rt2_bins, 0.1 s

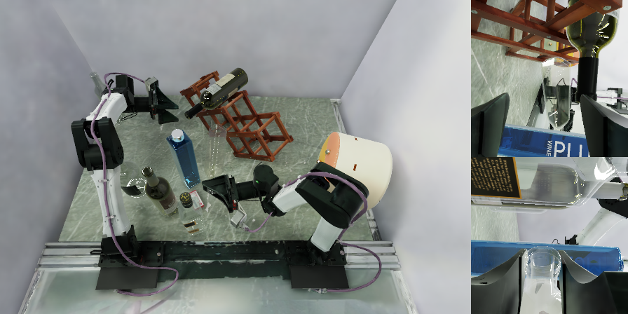R 181 60 156, -19 98 -3, -3 2 100, 29. L 485 195 174, 19 -97 -17, -8 -18 98, 74. Camera -126 -3 854, 52 -4 -85, -1 -100 4

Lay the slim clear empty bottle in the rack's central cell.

0 130 129 128 128 127 126 255 128 128 128 128 128 128 37
